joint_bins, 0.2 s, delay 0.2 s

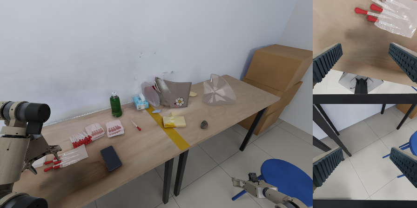R joints 118 -89 68 83 -10 -59 -153, 553 -425 -36, 67 0 -74, -2 -100 -1, 76. L joints -141 -103 93 -91 15 128 -47, 523 456 116, 6 6 -100, 72 -69 0, 76. Base. Head 0 36. Camera 164 1 696, 82 0 -58, 0 -100 1

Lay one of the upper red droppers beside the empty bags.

128 128 128 128 128 128 128 255 128 128 128 128 128 128 128 255 135 132 125 128 128
